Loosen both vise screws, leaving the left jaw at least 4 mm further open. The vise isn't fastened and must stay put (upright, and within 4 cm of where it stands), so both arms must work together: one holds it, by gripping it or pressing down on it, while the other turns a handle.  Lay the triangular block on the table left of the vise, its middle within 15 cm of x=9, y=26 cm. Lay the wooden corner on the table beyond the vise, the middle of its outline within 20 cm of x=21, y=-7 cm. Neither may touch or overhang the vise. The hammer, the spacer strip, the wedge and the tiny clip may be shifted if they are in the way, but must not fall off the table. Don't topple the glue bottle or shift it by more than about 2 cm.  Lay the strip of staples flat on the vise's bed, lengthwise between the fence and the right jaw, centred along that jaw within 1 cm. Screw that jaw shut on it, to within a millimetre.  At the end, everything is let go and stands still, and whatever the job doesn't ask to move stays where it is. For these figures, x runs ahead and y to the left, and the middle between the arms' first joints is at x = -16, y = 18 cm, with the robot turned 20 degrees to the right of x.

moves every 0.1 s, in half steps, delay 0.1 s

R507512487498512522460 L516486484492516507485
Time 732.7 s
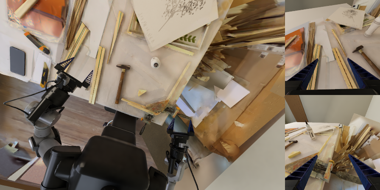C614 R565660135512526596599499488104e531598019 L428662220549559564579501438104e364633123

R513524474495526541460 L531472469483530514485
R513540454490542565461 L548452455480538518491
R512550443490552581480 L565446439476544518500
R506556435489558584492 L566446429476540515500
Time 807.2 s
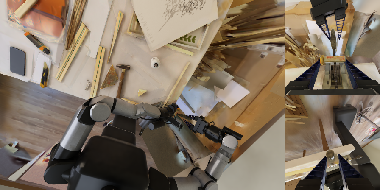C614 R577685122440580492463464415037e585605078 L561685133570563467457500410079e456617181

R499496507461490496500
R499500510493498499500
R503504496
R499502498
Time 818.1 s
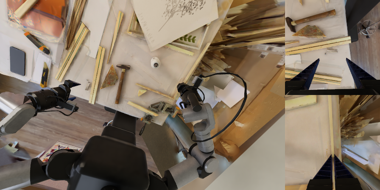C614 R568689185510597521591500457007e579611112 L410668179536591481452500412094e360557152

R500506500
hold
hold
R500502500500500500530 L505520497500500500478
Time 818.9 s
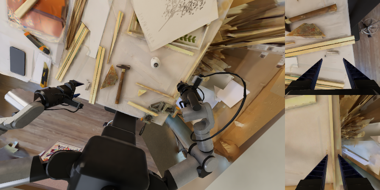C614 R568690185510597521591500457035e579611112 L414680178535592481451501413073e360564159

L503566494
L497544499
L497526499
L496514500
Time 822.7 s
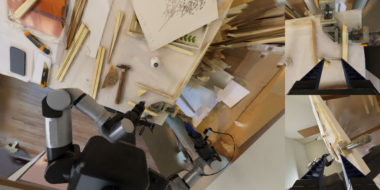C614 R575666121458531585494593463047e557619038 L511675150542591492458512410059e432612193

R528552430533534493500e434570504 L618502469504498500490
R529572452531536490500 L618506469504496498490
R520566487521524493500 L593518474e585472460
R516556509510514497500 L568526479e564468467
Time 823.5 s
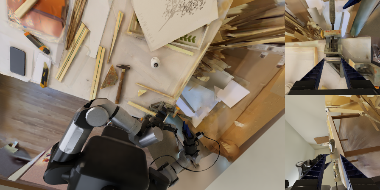C614 R580682112482512598496599487047e547635043 L538679141543590495460514410059e459607182

hold
L499504503
L498512501500498500490
L498514501
L499512498e506484499
L501510497e507482501
L500508504
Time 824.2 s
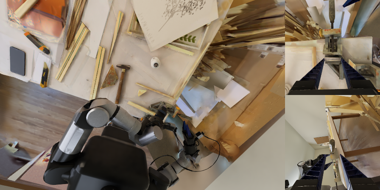C614 R580682112482512598496599487047e547635043 L538681141543590495460514409059e459607182

L499510503
L499510503
L498506501
L498504501
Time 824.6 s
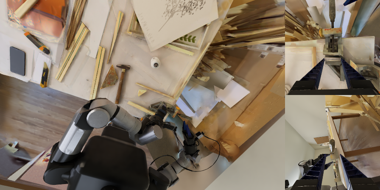C614 R580682112482512598496599487047e547635043 L538683141543590496461514409059e460606182

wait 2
L497506499496500502490
L496508497495500503490
L499508498491500505490
L501506502489500506490
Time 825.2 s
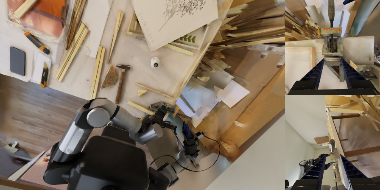C614 R580682112482512598496599487047e547635043 L538684141541591492460510409059e459607182

L502506504489498504490
L502504504489498504490
L500504504491498505490e497494504
L500504504495498503490e499490503
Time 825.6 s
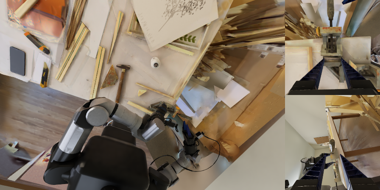C614 R580682112482512598496599487047e547635043 L538685141538591485461501408059e459608183

L500504504
L500502504
L500502504
L500502504
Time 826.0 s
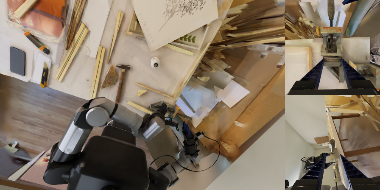C614 R580682112482512598496599487047e547635043 L538685141538591484460500408059e459607183

L500502504
L500502504
L500502504
L500502504
L500502504
L500502504
L500502504
L500502504
L500502504
L500502504500500500514
L500502504500500500511
L499502503500500500507
hold
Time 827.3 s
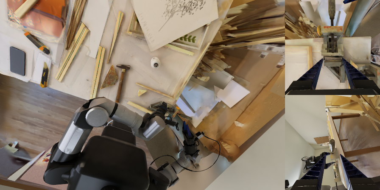C614 R580682112482512598496599487047e547635043 L538685141537591484461501408069e458607183

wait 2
L500494500
L500486500
L511464496495502491500
L523446492492502482500
L546460484483502461500
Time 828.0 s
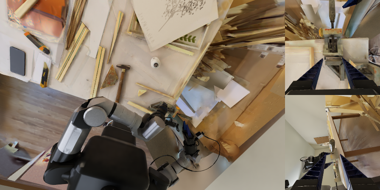C614 R580682112482512598496599487047e547635043 L540679141543589482460501408069e455608185

L564482476474504444500
L549498477477504453500
L536502482481502465500
L519498489489500481500
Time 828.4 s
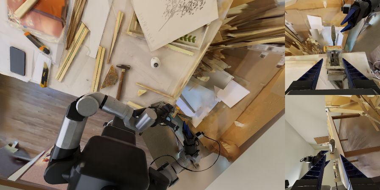C614 R580682112482512598496599487047e547635043 L552676136570564468457501410069e447616187

L502506504
hold
hold
hold
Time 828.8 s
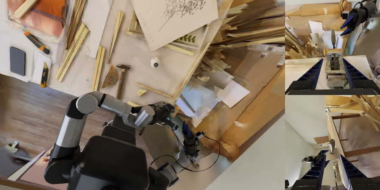C614 R580682112482512598496599487047e547635043 L552677137571563468458501409069e445619186

L502498499500500500529
L502500499500500500529
L511506494500500500517
L519514489
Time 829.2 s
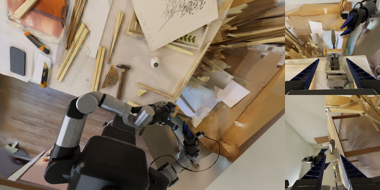C614 R580682112482512598496599487047e547635043 L553677137571563468458500409097e446620185

L529526486
L535536485
L532534487
L525528491
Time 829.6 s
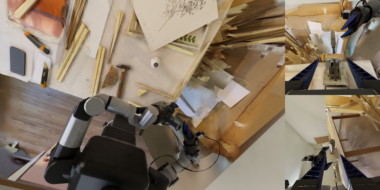C614 R580682112482512598496599487047e547635043 L560682133571562468458501409098e451622181

L512516498
L502508499
hold
hold
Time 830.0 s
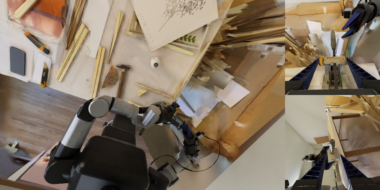C614 R580682112482512598496599487047e547635044 L561684133571563468458501409098e453623179

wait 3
R496502514507504496490 L501500502500500500460
R493504529516506491490 L501500502500500500460
R487506551532516487494 L500500500500500500466
R487504564543526483500 L500500500500502500473
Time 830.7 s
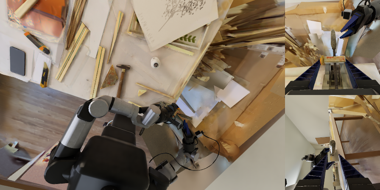C614 R580682117489501599503600500038e544640048 L561685133571563468458500409079e453623179

R491502550543530488500 L500500500500502500472
R500494534541530491500 L500500500500500500472
R501498515523518496500
R499502507507504501500 Le505490504
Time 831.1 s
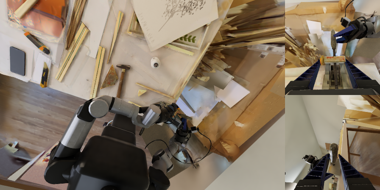C614 R578683126506475597512596524038e540648059 L562685133571563467458500409079e454622179

Le505490504
hold
hold
hold
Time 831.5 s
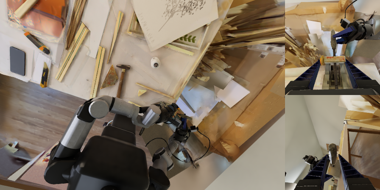C614 R579683125506474596512596525038e540649060 L562685133571563467458500409079e454622179

R497500499498498501475
R497500499494496501475
R496504500471482509486
R496504500451466515492
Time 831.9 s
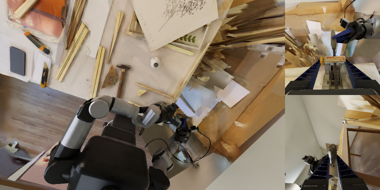C614 R579683126501483599507598517022e542645055 L561685133571563467458500409079e454621179

R493502499434458525492
R492504498422456536492
R494504497419466540490
R494502497420478542490
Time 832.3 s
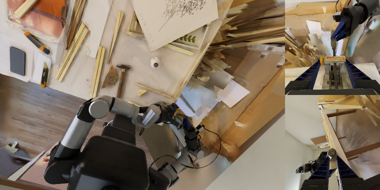C614 R578684125470532590483591462022e552630043 L561685133571563467458500409079e454621179

R495502496427488538490
R496502497431492533490
R496502497434496529490
R496502497435498527490e565454556
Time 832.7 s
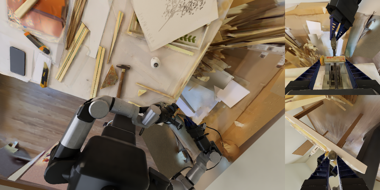C614 R578684124453563562466552422022e569614047 L562684132571562467457500410079e454621179

R496502497431500524490e560464572
R497500499428500523490
R499500498420498517490
R499498498412496510490
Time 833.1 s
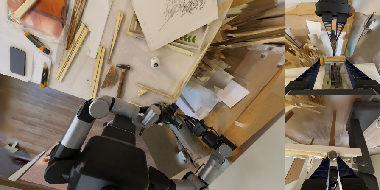C614 R577685124441578523460497408022e580608066 L561684132571563467457500410079e454621179

R500496500413490500490
R500496500417486495490
R499498503454490496490
R498498505488496500490
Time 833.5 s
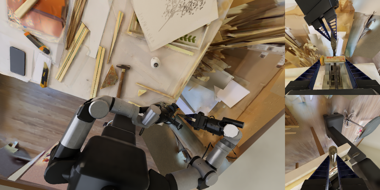C614 R577685123443579476466451420022e584610089 L561684133571563467458500409079e454621179

hold
hold
hold
hold
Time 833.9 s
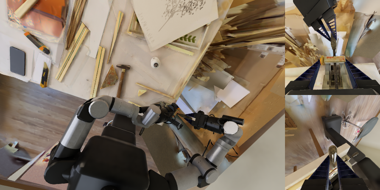C614 R577685123443578476466450420022e584611092 L561684133571563467458500409079e454621180

R498498501503500501516
R498500501505502502516
R501502502535508501511
R503504505564512504500e506460383
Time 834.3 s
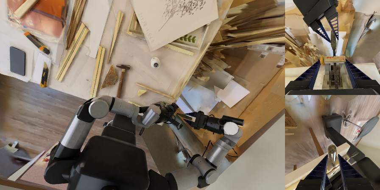C614 R577685125440579487465460416036e584609084 L561685133571563467458500409079e454621180

R504502495583508498500e493450358
R502504495595504491500
R501502493598502478500
R504504491595502469500
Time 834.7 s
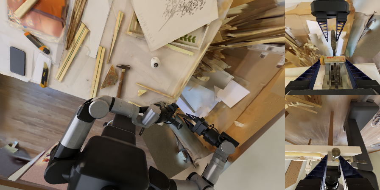C614 R577684126446572543464525410036e578606059 L561685133571563467458500409079e454621180

R502500495593502462500
R506498499593506458500
R509496500589514454500
R512496500588522452500
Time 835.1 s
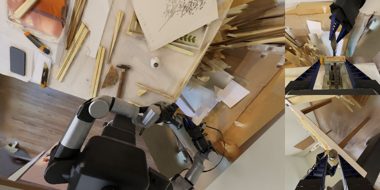C614 R577684126465540584482586452036e559621043 L561685133571563467458500409079e454621180

R511496499585534456500e384626525
R513496502584544461500e404620566
R513498499573548471500
R513502499561548482500
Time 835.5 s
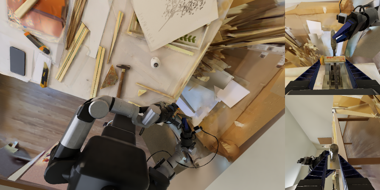C614 R577682126495488599507599513036e542642050 L561685133571563467458500409079e454621180

R509504500531528494500
R508508502505508502500
R508502498
R504502500
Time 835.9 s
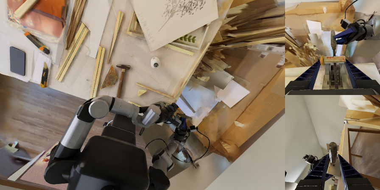C614 R578682126505474596512596525036e540649060 L561685133571563467458500409079e454621180

R504502498
R504502498
R504502498
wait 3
R500502500498500501477
R500502500495498503477
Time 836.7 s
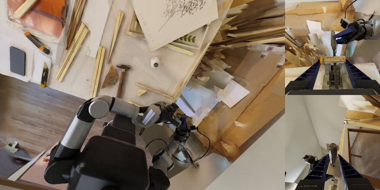C614 R579683126506475597512596524027e541647057 L561685133571563467458500409079e454621180

R496502500473480508487
R496504500451466515492
R493504499432458526492
R493504499420456537492
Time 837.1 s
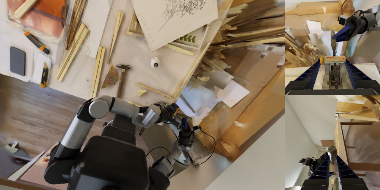C614 R578683126486506599496600493021e545638048 L562685133571563467458501409079e454621180

R492504498419466540490
R492504498422478541490e587410493
R494504497427488538490e580422513
R495502498431492533490
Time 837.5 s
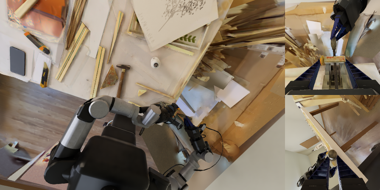C614 R578684125461551577473573438021e562619043 L562685133571563467457501409079e454621179

R496502500434496529490
R496502500436498528490
R496500500432500526490
R497500499428500523490
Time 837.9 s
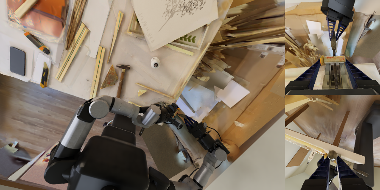C614 R578685124447572544462526411021e576608055 L561685133571563467458500409079e454621179

R496500497420500517490
R496500497412498510490
R497498499414490502490
R498500501417484495490
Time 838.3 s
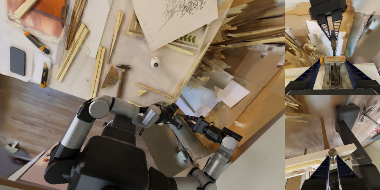C614 R577685123440580495462466414021e584606077 L561685132571563467457500410079e454621179

R497498504454488496490
R499498507488496500490
hold
hold
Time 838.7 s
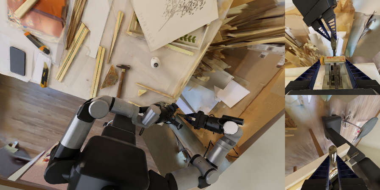C614 R577685123442578475466450421021e584610092 L561685133571563467458500409079e454621180

hold
hold
R496500502504502500517
R496500502507502501517
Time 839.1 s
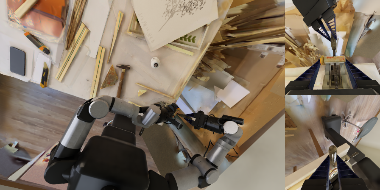C614 R577685124442578477465451420025e584609089 L561685133571563467458500409079e454621180

R500502500534506504512
R500500504562512505500
R503500494583510498500e494446357
R498500496596504493500e476454360
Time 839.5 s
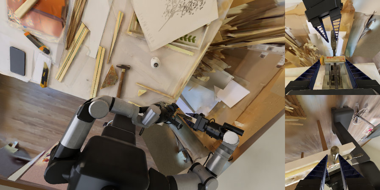C614 R577684126440579515462489408037e583606072 L561685133571563467458500409079e454621180

R500504488593500478500
R500502491593500470500
R499498494593502462500
R503498496593506458500
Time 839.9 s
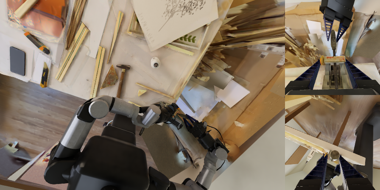C614 R577685126454560566471560426037e571609049 L561685133571563467458500409079e454621180

R506494499590514455500
R510492501589520454500e380630486
R509494500585534456500e379632521
R513492502585546460500
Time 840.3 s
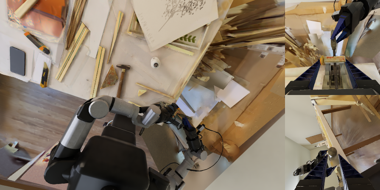C614 R577683126479515597495599484037e550632044 L561685133571563467458500409079e454621180

R512496498571546472500
R512500498559544483500
R511500499532528492500
R507506501505510502500
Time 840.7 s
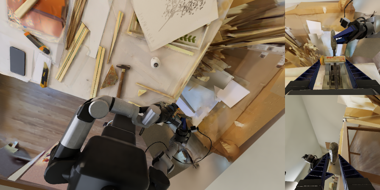C614 R577683126505474596512596525037e540647057 L561685133571563467458500409079e454621180

R509498495
R504498495
R504500495
R505500497
